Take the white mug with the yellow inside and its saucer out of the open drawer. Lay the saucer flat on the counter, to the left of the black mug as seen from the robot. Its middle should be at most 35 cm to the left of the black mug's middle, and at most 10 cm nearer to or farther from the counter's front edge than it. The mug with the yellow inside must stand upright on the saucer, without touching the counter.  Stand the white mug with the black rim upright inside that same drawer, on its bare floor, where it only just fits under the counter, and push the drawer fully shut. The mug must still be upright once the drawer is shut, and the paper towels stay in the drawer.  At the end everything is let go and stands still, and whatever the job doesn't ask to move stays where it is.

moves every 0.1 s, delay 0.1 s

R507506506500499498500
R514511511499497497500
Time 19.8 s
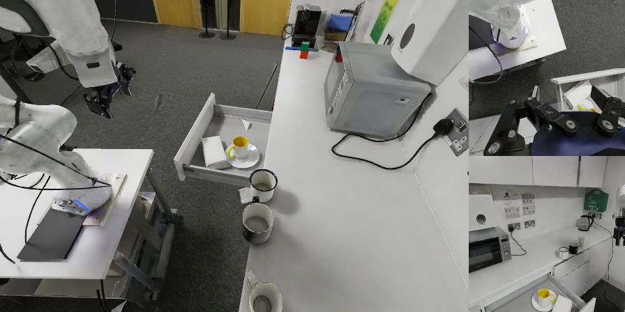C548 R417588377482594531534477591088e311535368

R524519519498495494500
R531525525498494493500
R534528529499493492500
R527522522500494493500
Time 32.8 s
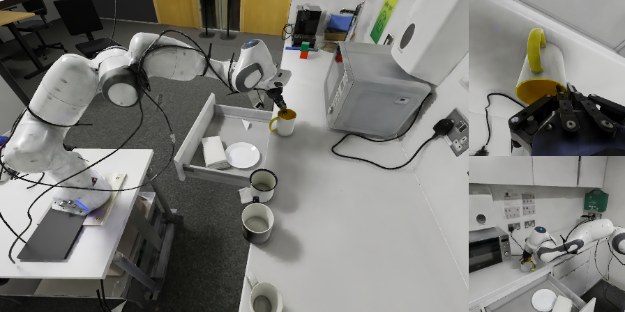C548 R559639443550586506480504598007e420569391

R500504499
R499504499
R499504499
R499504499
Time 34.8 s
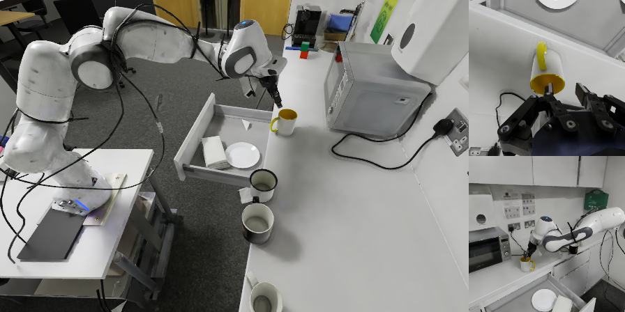C548 R548625438545589508486498599043e410554387

R428502481508510507500
R429504481508510507500
R432509481508511507500
R435514482508511507500
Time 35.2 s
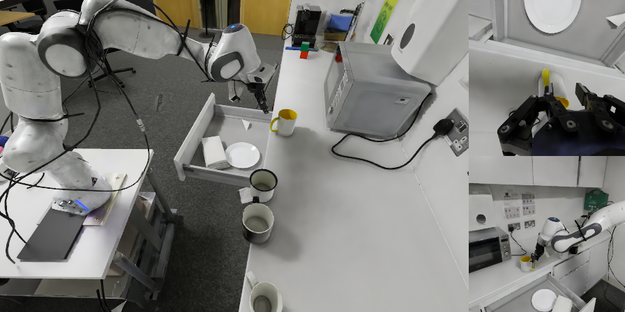C548 R532630433538592511495490599043e401544382

R439518482507511507500
R444524484507511506500
R449527485507511506500
R453529487508511506500
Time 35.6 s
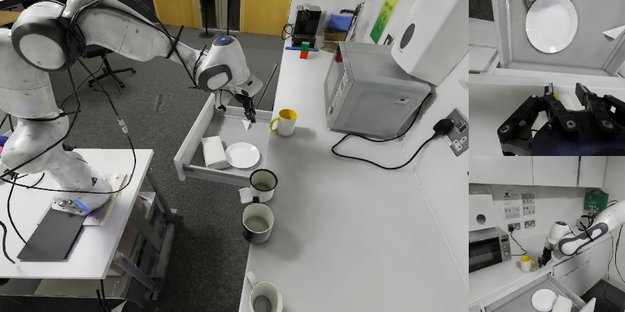C548 R520639428532594514505484599043e396540380

R459531488508511506500
R463532489507511506500
R467533490507510506500
R471535492507510506500
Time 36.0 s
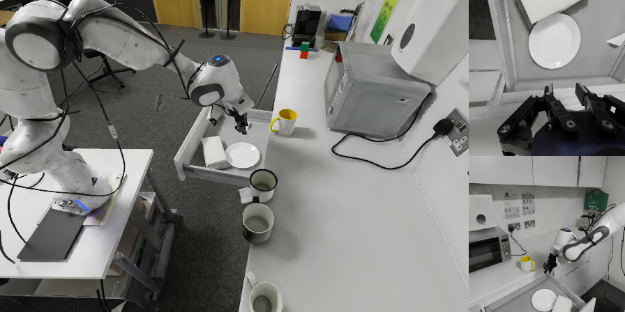C548 R512652423527595517516478596043e396539378

R476537494507510505500
R479539495507509505500
R482541496507508505500
R484541497507507505500
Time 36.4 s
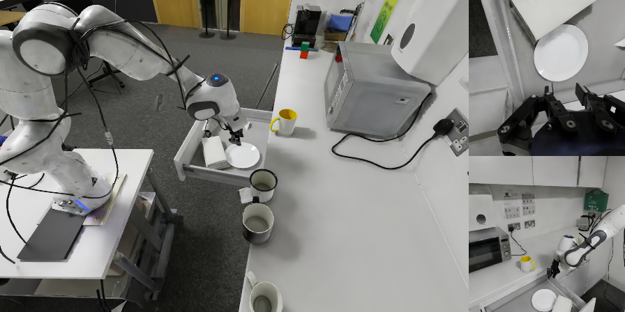C548 R508664420523595520526474593043e399541377

R486540497506507505500
R487540498506506505500
R487537499506506504500
R488532501506505503500
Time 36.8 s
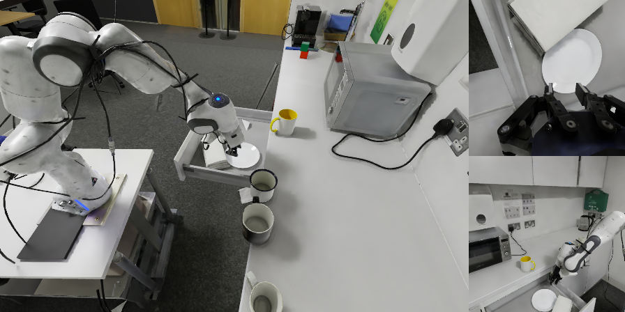C548 R505679417519595524535471589043e406547376

R490525502505504503500
R492512504504503502500
R494506505504502501500
R496502507504502500500
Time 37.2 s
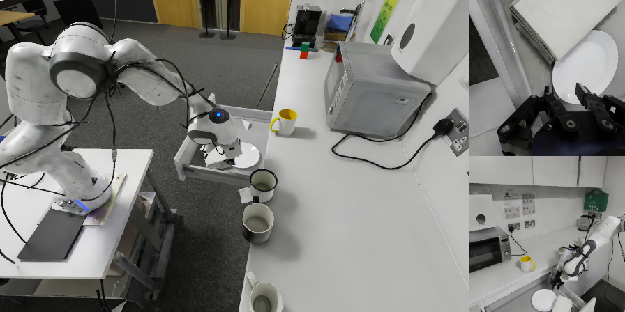C548 R502690415517595526541469586043e412552374

R496502507504501500500
R496502507503501501500
R497502507503501501500
R498501507503501500500
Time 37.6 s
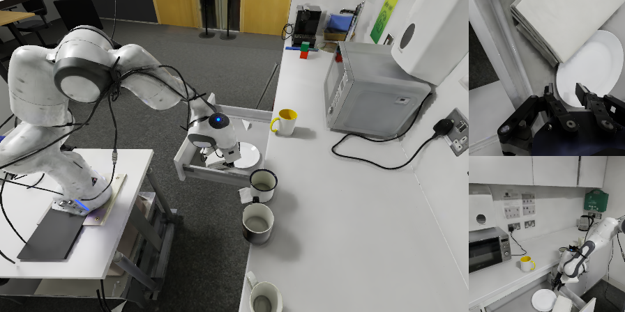C548 R502693414516595527543468585043e413553373

R498500508503501500500
R498500508503501500500
R498498508503501500500
R499495509
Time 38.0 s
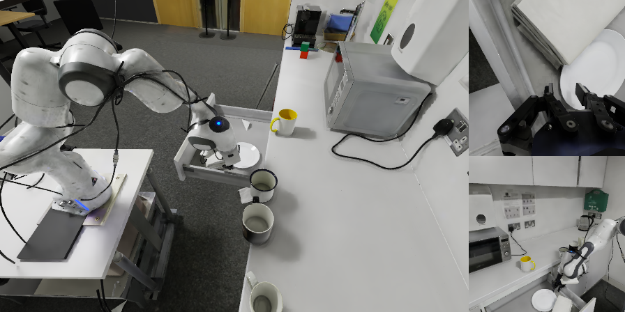C548 R501696414515595528545468583043e415555373

R499492509
R500490509
R499489509
R499489509
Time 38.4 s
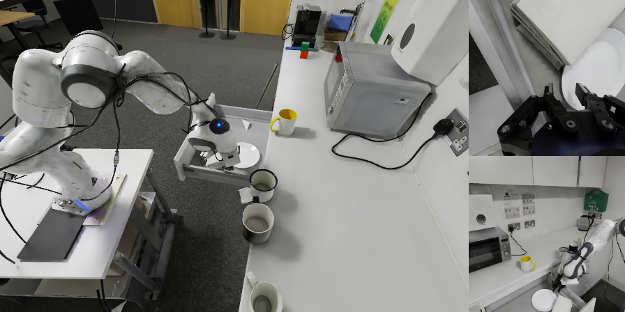C548 R501697414515595529545467583043e415556372

R499490507
R498492504
R498494501
R497495499
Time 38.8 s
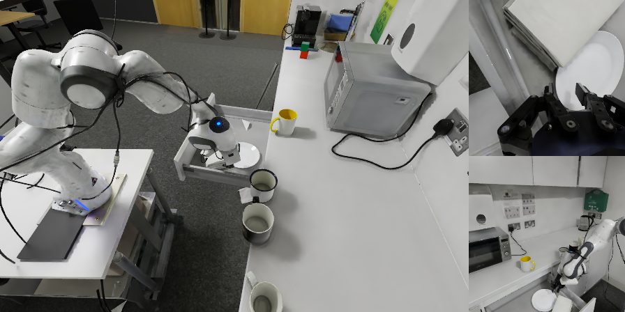C548 R502695416516594530545466583043e415555372

R497497498
R496498498
R495500498
R495500499
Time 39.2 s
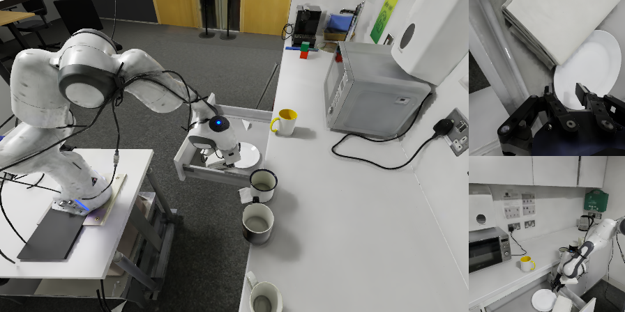C548 R502694416516594530545465583043e415555371

R496501499
R498500499
hold
hold
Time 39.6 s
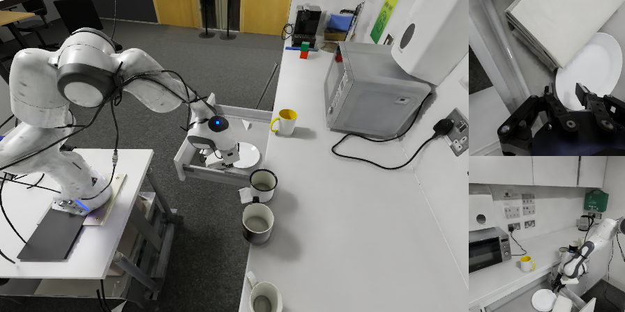C548 R501694416516594530545466583043e414555371

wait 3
R501506501
R502512503
R503519505
R504523507
R506525508
R509524509
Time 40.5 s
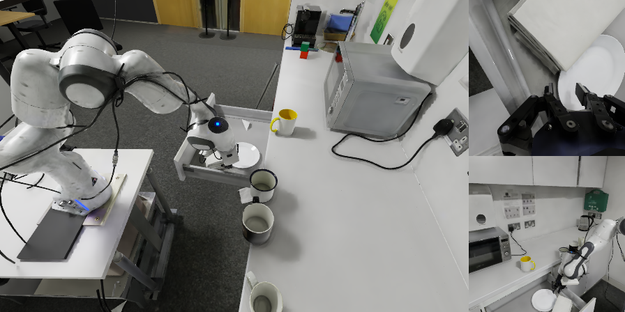C548 R499697416515594530545467583043e415556372

R512521508
R513520508
R513519507
R513517507
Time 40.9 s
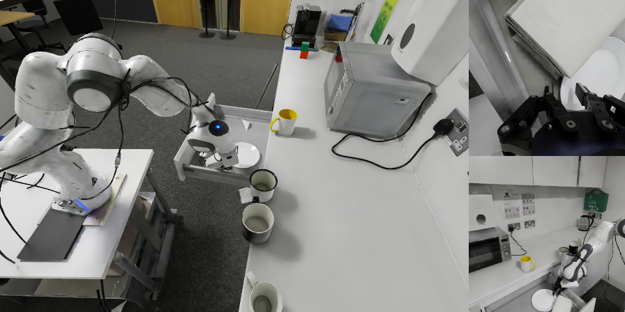C548 R499701417514594530545467583043e417558372

R513514506
R512512505
R511512502500500498485
R510512500500500498485
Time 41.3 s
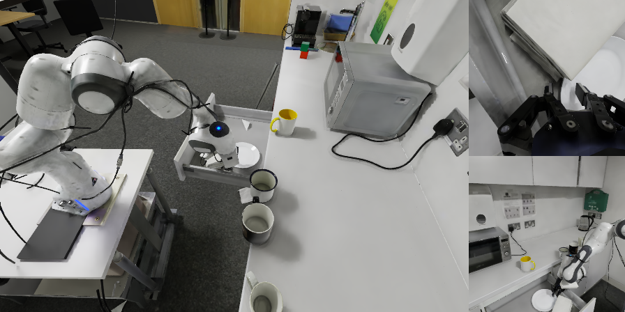C548 R499702418514594531545466583042e418560372

R510512500500500498460
R510511500500500497469
R510510501500500497472
R510509502500500498480
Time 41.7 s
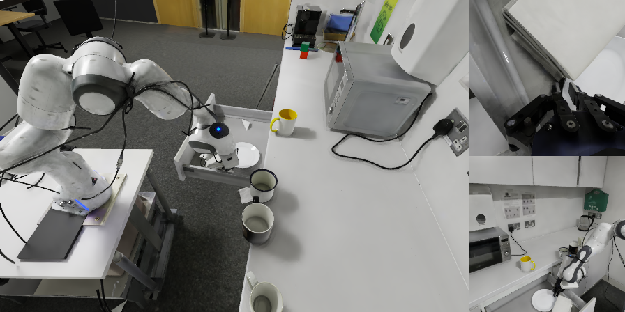C548 R499703417514594530545466583016e418560372

R509509502500500498490
R508510502500500499491
R507510502500500499491
R506510502500501499491
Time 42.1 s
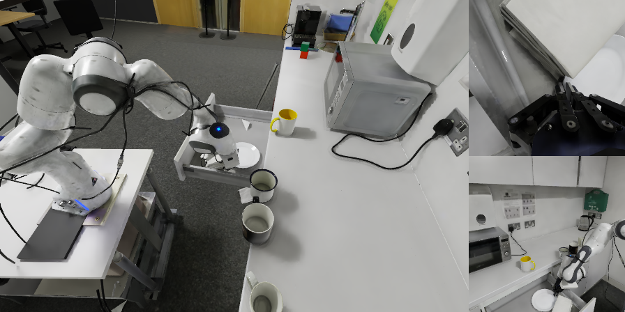C548 R500703418515594531544466583009e419560372

R505510502
R503510501
R502510501
R501510501
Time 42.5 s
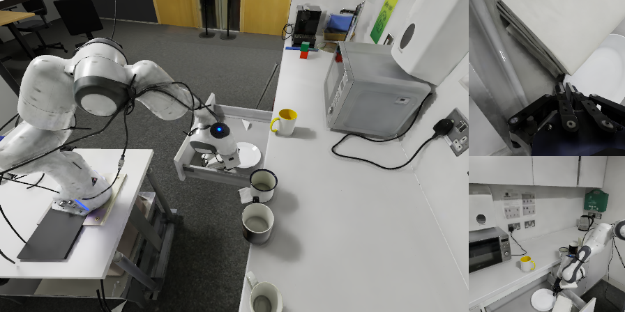C548 R502703418516594531544465583009e419561372

R501510501
R500510501
R500510501
R500510501
R500510501
R500510501
R500510501
R500510501
R501501503
R502492504501500499492
R503478507503501498492
R504464509505501497492
R501446508508505495492
R497432506510508493492
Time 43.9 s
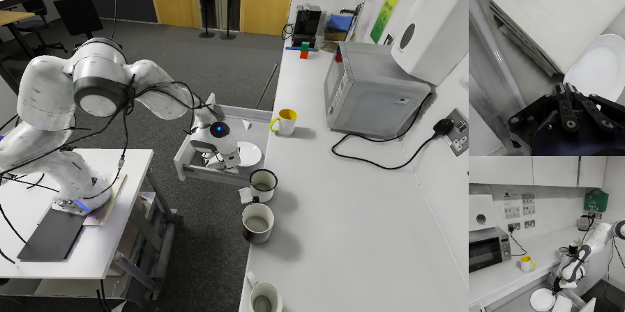C548 R503700420518593533545462581008e418560370

R488422500512512491494
R481417495513515490495
R474417484511517491500
R470418476509518491500
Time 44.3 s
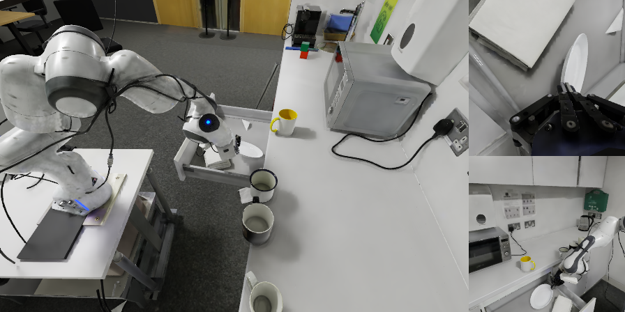C548 R504680422531584544551446567003e412552360

R468422467506520492500
R466426461503521492497
R470432457501522493497
R475437456501523494497
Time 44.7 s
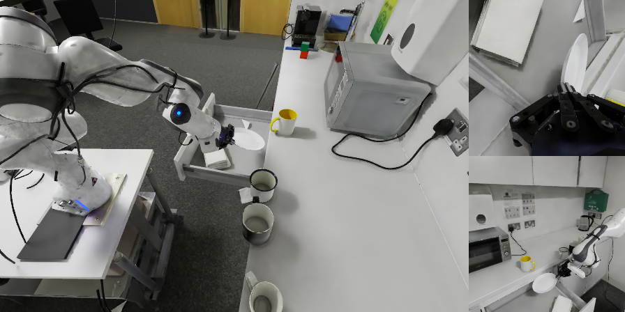C548 R499658415548576544558435549003e398543346

R491448457500525495497
R506456458500527496497
R522470465500525498497
R533478472500523498497
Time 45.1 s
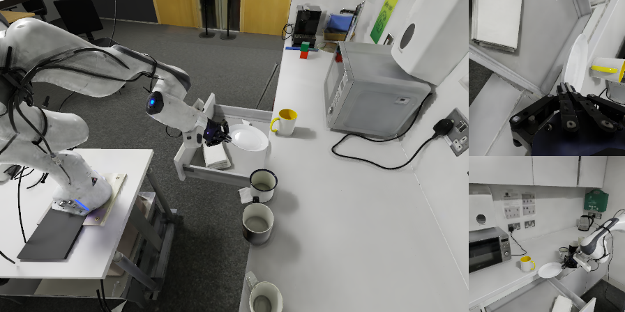C548 R497643400561572531565431531003e387537344

R542481478499521497497
R549482482499519497497
R553481485500518496497
R555480486500517496497
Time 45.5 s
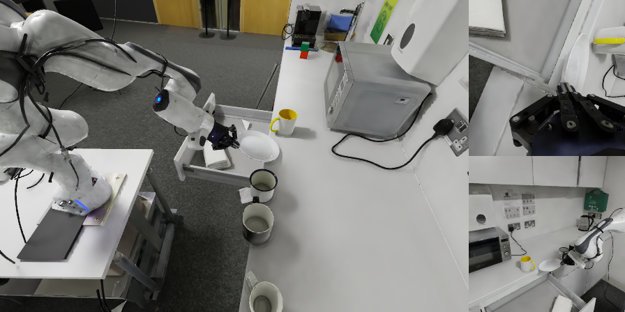C548 R508644393565573519571432520003e391536353

R542479491501513496497e508501542
R542482492501511496497
R544486492501510496497
R545489492502510497497
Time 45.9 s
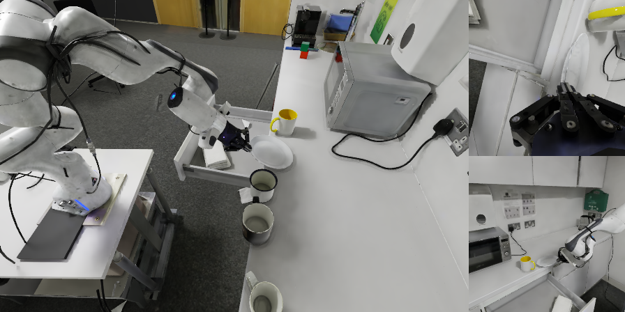C548 R518644389568573510572431512003e397538363

R542498496502508497497
R539506499502505497497
R530506501502503497497
R521511500501502498497e517514499
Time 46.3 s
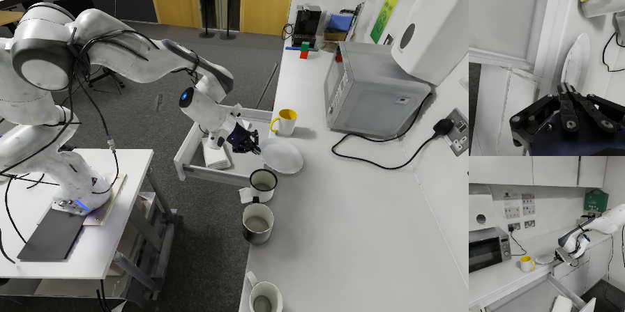C548 R527646386569572505572431506003e403543368

R515513501501502498497e514512497
R511514501502502498497
R507512502502502499497
R502511502502502500497
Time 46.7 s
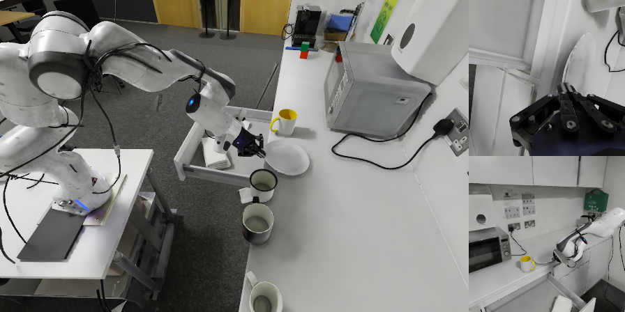C548 R531650386570571504571430506003e407546367

R500508502502502500497
R501506503502502499497
R502507503503502499497
R501509503503502499497
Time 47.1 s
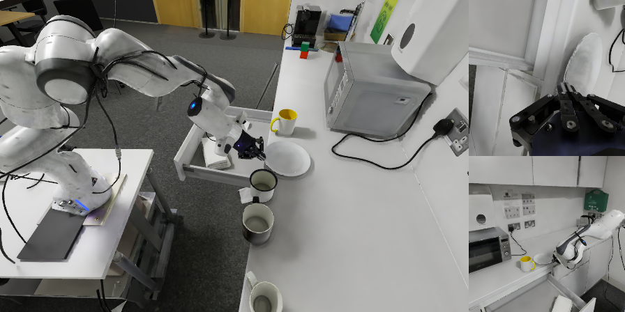C548 R531654386570571503571430507004e409549366

R500509503503501500497e503503498
R499507503503501500497e501501500
R497507503503501501497
R496507504503501501497
